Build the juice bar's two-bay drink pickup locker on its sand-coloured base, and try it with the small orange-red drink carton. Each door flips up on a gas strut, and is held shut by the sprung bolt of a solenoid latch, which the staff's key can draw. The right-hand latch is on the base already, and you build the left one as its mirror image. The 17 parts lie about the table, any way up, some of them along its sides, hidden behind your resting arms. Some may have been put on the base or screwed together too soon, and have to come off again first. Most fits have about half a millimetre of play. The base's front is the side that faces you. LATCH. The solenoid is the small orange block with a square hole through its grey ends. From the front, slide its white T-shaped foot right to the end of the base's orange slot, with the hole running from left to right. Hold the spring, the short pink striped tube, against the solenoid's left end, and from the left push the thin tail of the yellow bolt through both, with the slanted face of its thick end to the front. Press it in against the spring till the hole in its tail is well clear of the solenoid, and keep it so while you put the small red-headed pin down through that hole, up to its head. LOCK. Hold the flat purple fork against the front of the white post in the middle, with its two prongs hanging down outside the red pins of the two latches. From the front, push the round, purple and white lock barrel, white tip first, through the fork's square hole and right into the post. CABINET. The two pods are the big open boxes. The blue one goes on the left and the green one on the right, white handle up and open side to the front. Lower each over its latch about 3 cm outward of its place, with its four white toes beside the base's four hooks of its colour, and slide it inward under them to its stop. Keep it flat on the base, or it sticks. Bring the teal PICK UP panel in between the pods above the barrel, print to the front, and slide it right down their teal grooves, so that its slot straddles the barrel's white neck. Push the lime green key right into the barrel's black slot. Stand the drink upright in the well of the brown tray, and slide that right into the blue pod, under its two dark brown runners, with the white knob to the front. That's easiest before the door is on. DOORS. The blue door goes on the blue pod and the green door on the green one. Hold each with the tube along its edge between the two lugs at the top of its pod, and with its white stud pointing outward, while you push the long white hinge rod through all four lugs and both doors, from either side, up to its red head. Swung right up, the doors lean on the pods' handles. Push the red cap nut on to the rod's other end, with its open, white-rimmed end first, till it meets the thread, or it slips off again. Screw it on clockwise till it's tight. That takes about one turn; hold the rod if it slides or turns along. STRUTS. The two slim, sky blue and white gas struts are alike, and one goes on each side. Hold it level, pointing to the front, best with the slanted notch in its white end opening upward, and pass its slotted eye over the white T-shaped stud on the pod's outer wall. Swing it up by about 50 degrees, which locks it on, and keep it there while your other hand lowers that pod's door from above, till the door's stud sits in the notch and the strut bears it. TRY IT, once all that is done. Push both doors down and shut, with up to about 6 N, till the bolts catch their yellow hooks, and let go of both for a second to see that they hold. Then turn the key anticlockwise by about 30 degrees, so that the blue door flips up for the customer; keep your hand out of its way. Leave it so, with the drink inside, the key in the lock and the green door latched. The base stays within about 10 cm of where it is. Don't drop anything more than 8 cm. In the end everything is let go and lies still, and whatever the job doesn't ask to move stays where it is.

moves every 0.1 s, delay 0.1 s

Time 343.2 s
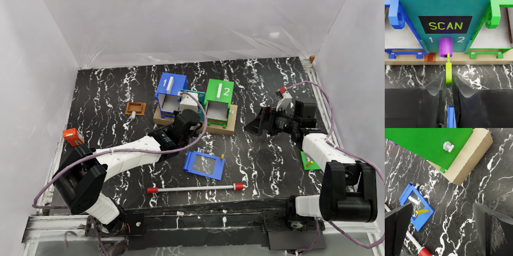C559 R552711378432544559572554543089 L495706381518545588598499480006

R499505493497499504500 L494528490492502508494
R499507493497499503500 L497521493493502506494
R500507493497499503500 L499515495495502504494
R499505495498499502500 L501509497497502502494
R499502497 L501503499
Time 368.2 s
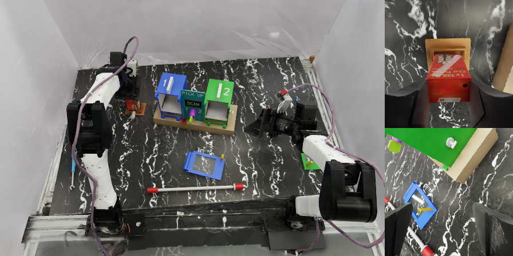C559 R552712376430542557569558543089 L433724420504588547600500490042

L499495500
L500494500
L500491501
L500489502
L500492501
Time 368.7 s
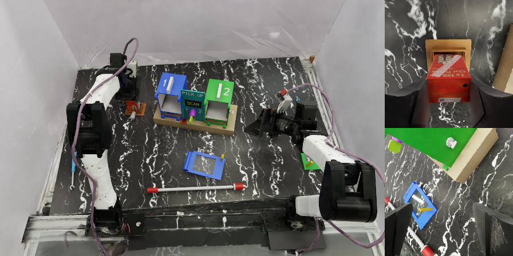C559 R552712376430542557569558543089 L433724420505587549600500490042

L500498500
L500502500
L500504499
L500504499
L500503499
L500504499
L500504499
L500503499
L500503499
L500503499
L500503498498501500490
L500503497498502500490
L500503497498502500490
L500503497
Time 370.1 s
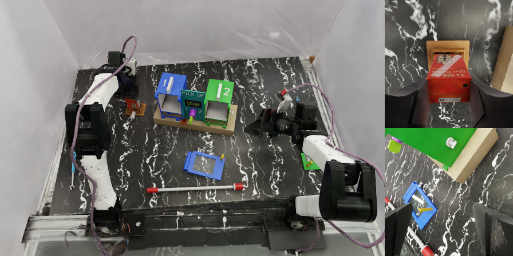C559 R552712376430542557569558543089 L433722420506586550599499490042

L499503498
L499503498
L499503498
L500502499
hold
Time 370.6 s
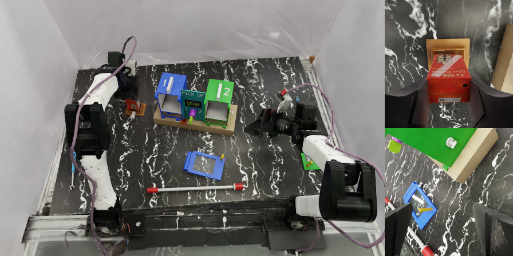C559 R552712376430542557569558543089 L433723420506587549599499489042

hold
hold
hold
L501501502
hold
hold
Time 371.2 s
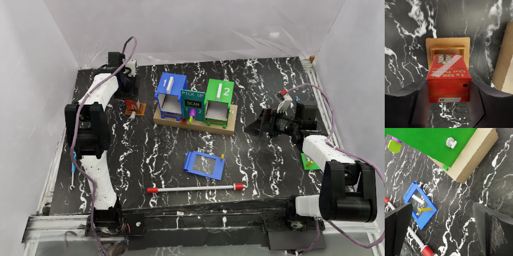C559 R552712376430542557569558543089 L433723419506587548599499489042

L500498502
L500497502
L500497502
L500498501
hold
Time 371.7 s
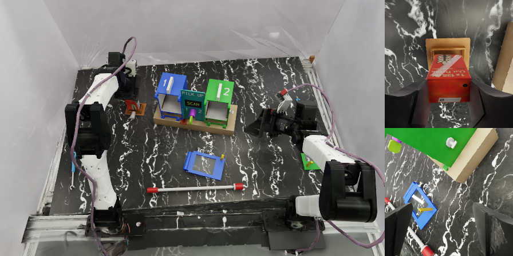C559 R552712376430542557569558543089 L433723420506587548599499489042

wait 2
L500501501
L500503501
L500505501501501500490
L500506501
L501509501
L500513500
L500514498
L500517497
L500518496
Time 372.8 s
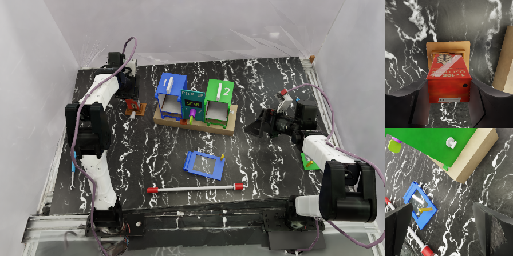C559 R552712376430542557569558543089 L433724421506586550599499488042

L500518497
L500517497
L500515497
L500513496
L500512496
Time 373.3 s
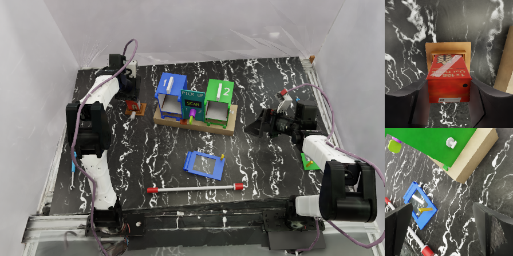C559 R552712376430542557569558543089 L433726421506586550599499488042

L500511496
L500511496
L500510496
L500507497
L500503499
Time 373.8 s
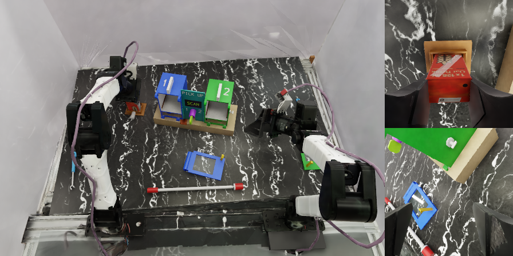C559 R552712376430542557569558543089 L433728420507587549599499488042

hold
hold
hold
hold
L500500500500500500529
L500500500500500500529
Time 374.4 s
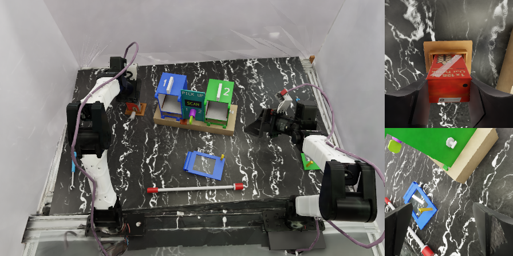C559 R552712376430542557569558543089 L433728420507587549599499488044

L500500500500500500524
hold
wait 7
L499487494
L499473489
L498463484502500500500
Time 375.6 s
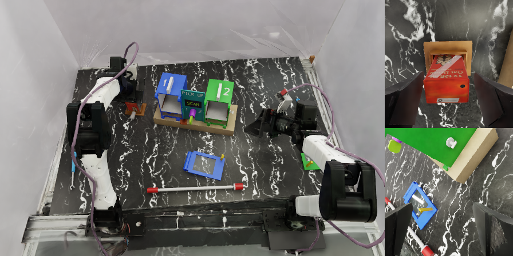C559 R552712376430542557569558543089 L433729419507587549599499488070

L497452481506500500500
L497452483512500499500
L497461485516500498500
L497474489519500498500
L498483495522500497500
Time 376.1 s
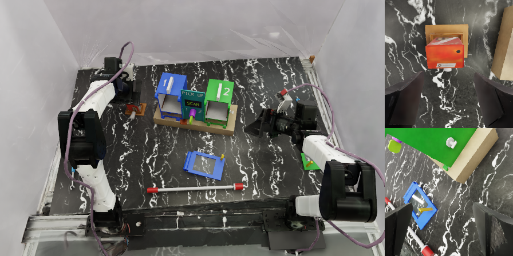C559 R552712376430542557569558543089 L432720412507584553599499488070

L498485499526500497463
L498483503531500497463
L498485506534500497474
L498487509536499496500
L499491512536499496500
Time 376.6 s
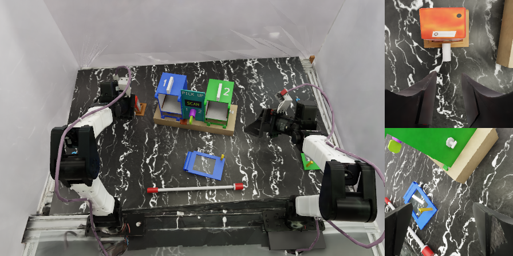C559 R552712376430542557569558543089 L431727402510570570599499488033

L499491514534499497500
L499485516531500497500
L500476520527500497500
L499478519523499497500
L500485515519499497500
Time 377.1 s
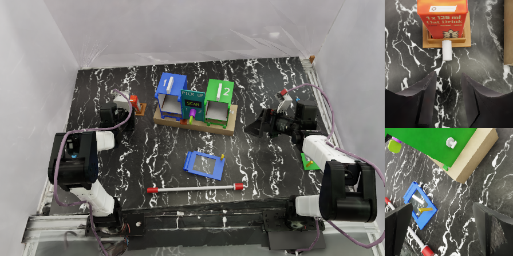C559 R552712376430542557569558543089 L431731401511550586599501487033

L500493509515499497500
L500496507512499497500
L499493507512499497500
L499492507512499497500
L499494506512499497500
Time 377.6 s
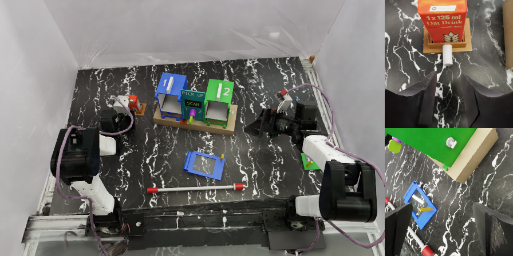C559 R552712376430542557569558543089 L431734401511543590599502487033

L500493506510499497500
L500490507508499497500
L500486508507499497500
L500486507506499497500
L500489506505499497500
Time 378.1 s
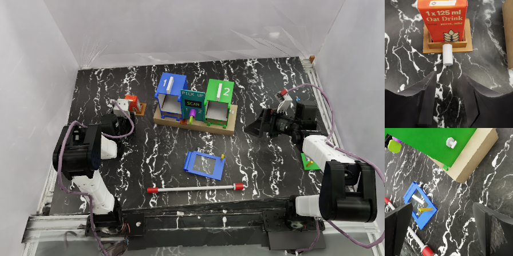C559 R552712376430542557569558543089 L431735401512538592599502487033

L500490505505499498500
L499491504504499498500
L499494503
L499498501
hold
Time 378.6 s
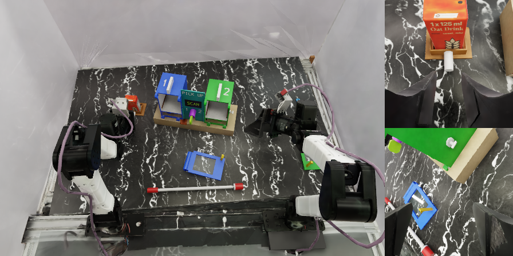C559 R552712376430542557569558543089 L430732402511533594599500488033

hold
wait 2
L502507506
L503512512
L504515516
L503508518
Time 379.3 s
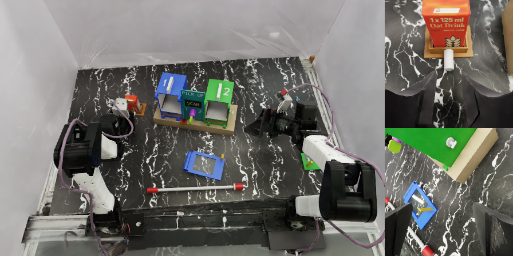C559 R552712376430542557569558543089 L431736403512535593599499488033

L503499519503499501500
L503495519504499501500
L503497518504499501500
L502500516
L502500513
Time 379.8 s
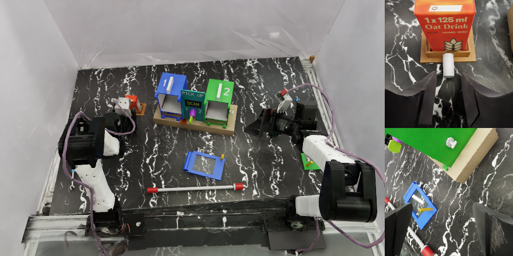C559 R552712376430542557569558543089 L431739407512536593599499487033

L502498514
L502500514
L502500512
L502501509
L502500506
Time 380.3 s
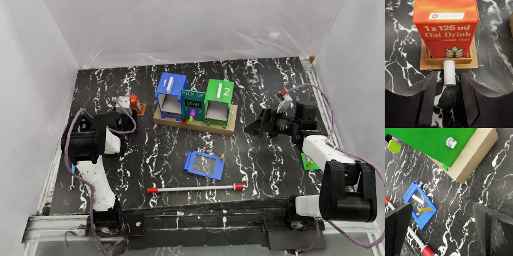C559 R552712376430542557569558543089 L431739409512533593599499487033

L502500506
L502500505
L502501505
L501500505
L500501503499499500472
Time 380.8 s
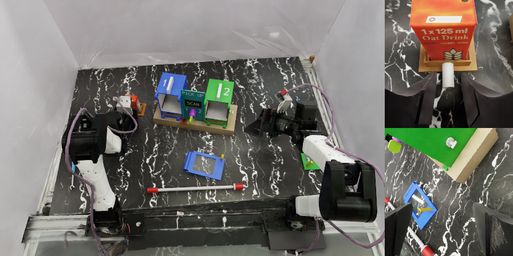C559 R552712376430542557569558543089 L432739410512533594599500487033

L499501501499499500472
L499502500499500500481
L500502499499500500492
L500502499499500500492
L500502499499500500492
L499502499
L500502499
hold
L500502499
L500502499
L500502499
L500502499
L500502499
L500501499
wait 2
L500501499
L500501499
L500501499
L500501499
L500501499
hold
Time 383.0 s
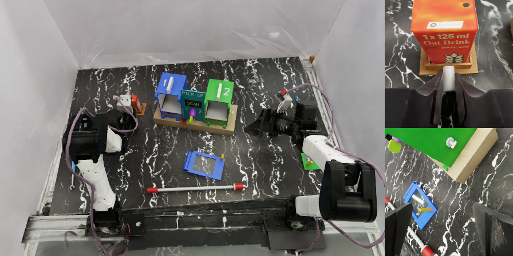C559 R552712376430542557569558543089 L432739411511533594599500488015

L500496498
L500490498
L500481497
L499472497
L499470484
L498468473504500500490
L498468466507500500490
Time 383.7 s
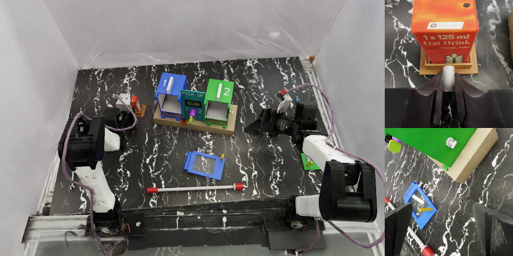C559 R552712376430542557569558543089 L432737407511540591599499488015

L498468464508501500490
L500466466510501500490
L501466467510501500490
L506467466511502500490
L510468466510502500490
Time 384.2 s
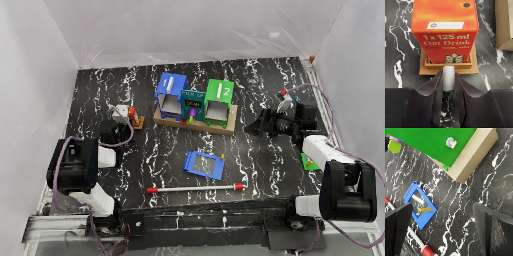C559 R552712376430542557569558543089 L432733390511542590599499488015

L513472466509502500490
L519474467509502500490
L521476468508502499490
L521480468506501499490
L523482470505499499490
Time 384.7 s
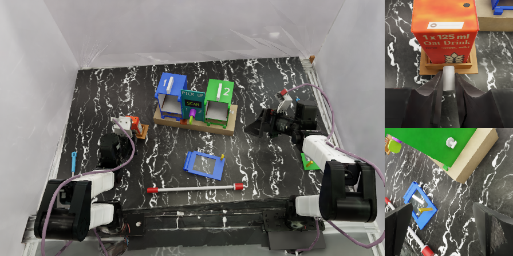C559 R552712376430542557569558543089 L440726374516538591599500483015

L525485471505498499490
L525490471503497499490
L522493471502496499490
L520492473502494499490
L520491475502493499490
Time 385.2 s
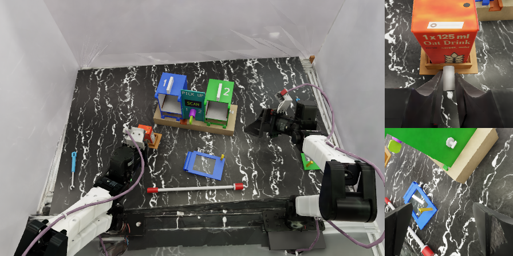C559 R552712376430542557569558543089 L454722361522537590597501476015

L524489482502493498490
L527484491504492497490
L527475501506491495490
L525470521508491493490
L521470538509492492490
